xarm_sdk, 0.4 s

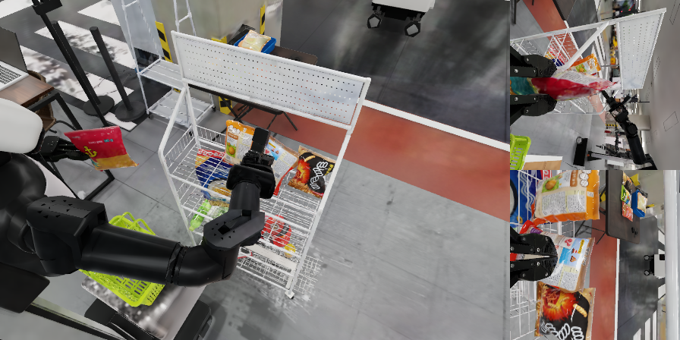R 626 -376 211, 79 5 -61, 6 -100 0, 0. L 304 185 272, 53 -83 -18, -85 -53 -4, 16. Camera -28 -662 1043, 54 29 -79, 47 -88 0
right.set_servo_cartesian([625.7, -375.8, 211.4, -179.9, -52.1, 3.3])
right.set_gripper_position(0)
left.set_servo_cartesian([304.0, 185.1, 272.3, -168.6, -79.6, -69.0])
left.set_gripper_position(141)

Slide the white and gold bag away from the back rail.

right.set_servo_cartesian([625.7, -376.1, 211.3, -179.8, -52.1, 3.2])
left.set_servo_cartesian([302.7, 190.4, 272.5, -170.1, -79.6, -67.4])
left.set_gripper_position(0)
